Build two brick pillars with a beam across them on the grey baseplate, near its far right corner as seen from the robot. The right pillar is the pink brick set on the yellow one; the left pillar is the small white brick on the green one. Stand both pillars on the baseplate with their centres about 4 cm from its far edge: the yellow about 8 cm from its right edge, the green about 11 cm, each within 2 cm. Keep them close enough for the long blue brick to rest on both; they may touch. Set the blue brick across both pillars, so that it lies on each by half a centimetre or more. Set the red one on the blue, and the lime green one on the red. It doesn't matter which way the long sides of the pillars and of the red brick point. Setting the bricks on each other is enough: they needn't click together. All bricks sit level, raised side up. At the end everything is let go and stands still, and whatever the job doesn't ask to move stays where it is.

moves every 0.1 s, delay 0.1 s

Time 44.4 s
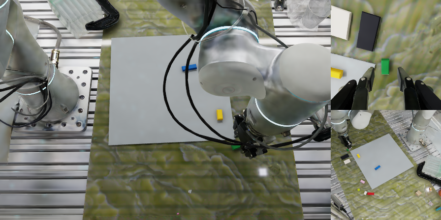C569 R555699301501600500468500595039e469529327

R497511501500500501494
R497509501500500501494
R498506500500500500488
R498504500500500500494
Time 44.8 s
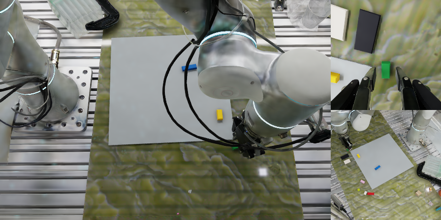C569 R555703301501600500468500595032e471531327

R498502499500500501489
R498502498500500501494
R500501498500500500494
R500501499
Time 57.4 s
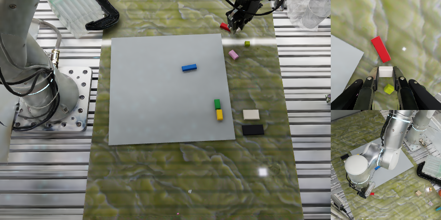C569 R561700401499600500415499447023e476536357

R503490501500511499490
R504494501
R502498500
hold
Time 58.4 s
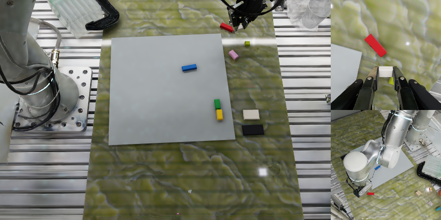C569 R562696399500600500405500469023e473533357

R494501460499525500490e492492493
R492501454499529501490e491492492
R490500449499531501490e490491491
R490499446499534500490e489490490
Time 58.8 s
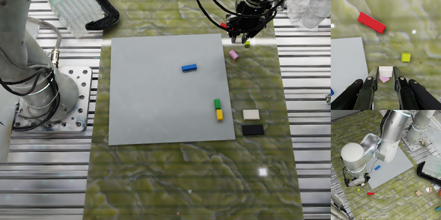C569 R560696387500600500400500502023e471531355

R487499445499536500490e488490490
R484499444499536500490e487490490
R482499444499537500490e487490490
R480499446499537500490e487490490
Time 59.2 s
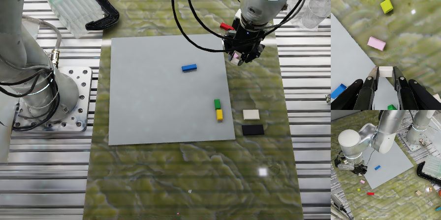C569 R557696368500600500415500552023e466527352

R479499448499535500490e487491491
R479499452500533500490e488492491
R479499456500531500490e489493492
R480499461500528500490e489493492
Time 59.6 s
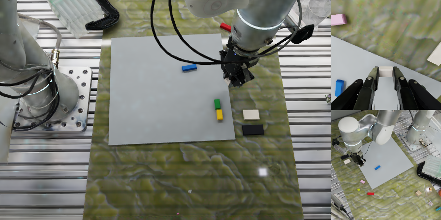C569 R549695348500600500458500591023e461524348

R482499467500524500490e491494493
R484499473500520501490e492496495
R487500480500515501490e494497496
R493500488500508500490e496498497
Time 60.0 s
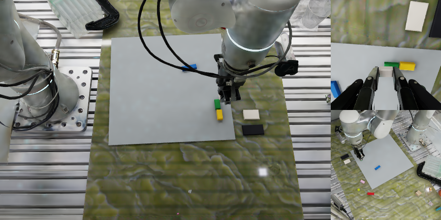C569 R543695336500600500490500599023e458522346

R496500494e498499499
R498500498
hold
hold
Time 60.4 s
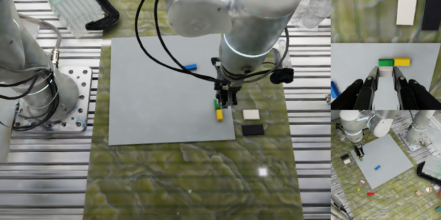C569 R542695334500600500495500600023e457521345

hold
R499505500
R499510500
R498513500
R497513500
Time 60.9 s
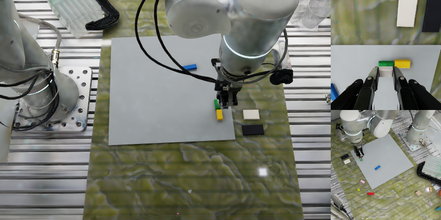C569 R543696334501600500495500600023e458522346

R497510500
R498507500
R499505500
R499504500
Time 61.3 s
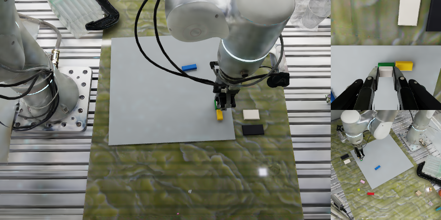C569 R542699334500600500495500600023e461523346

R499502500500500500514
R500501500500500500512
R499501500500500500512
R499501500500500500505
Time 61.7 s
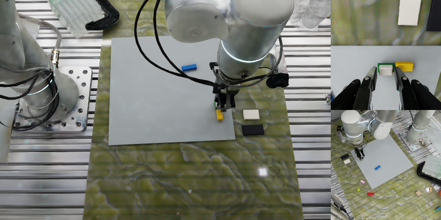C569 R542700334501600500495500600032e461524346

hold
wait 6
R500497500500500500506
R500494500500500500506
R501491500500500500505
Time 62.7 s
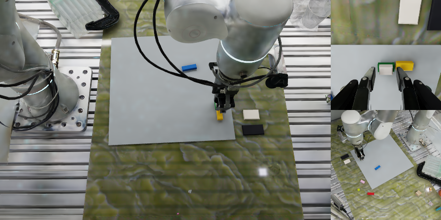C569 R541700334500600500495500600038e461523346

R502487500
R503486500500509500500
R504485500500517499500
R505485500500518499500
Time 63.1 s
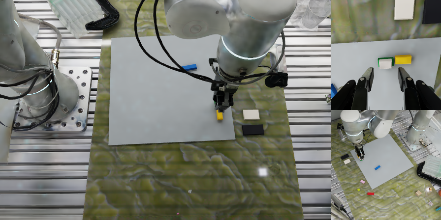C569 R540697334499600500501500600041e458522346

R504484500500518499500
R504489500500511499500
R504494500
R502498500
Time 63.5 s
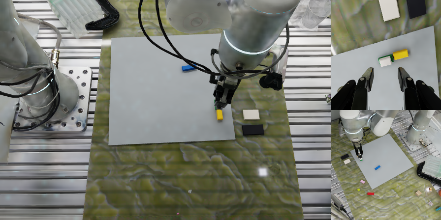C569 R541692334500600500524500597041e455520346

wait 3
R502499502e500500501
R506500508500504500500e502501503
R511500516500508500500e505503507
R515501525500510500500e508505511
R519502533500512499500e510507514
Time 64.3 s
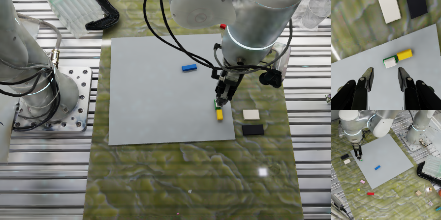C569 R544692338500600500534500594041e456521348

R521503538499514499500e512508516
R521504544500515500500e513509519
R520505549500515500500e513510520
R520505550500516500500e512511521
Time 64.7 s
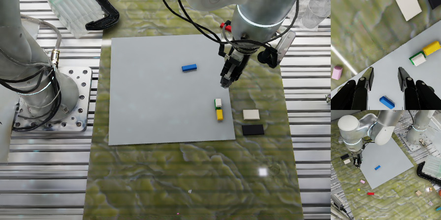C569 R550693352500600500557500582041e460524354

R517505550500515500500e510511521
R516505548500514499500e509510520
R513504544500512499500e507509518
R508504538500510500500e506508516
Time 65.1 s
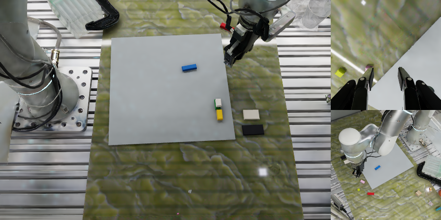C569 R556695367500600500574500567041e463527361

R506503529500507500500e504507513
R505502518500504500500e503504508
R502501508e502502503
R501501503
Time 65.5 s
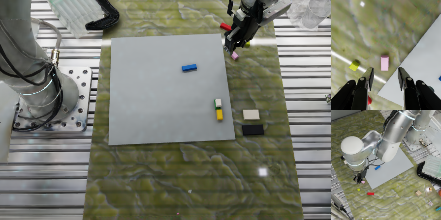C569 R558696379500600500582500558041e465530366

hold
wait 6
R500506500
R500511499
R499516499
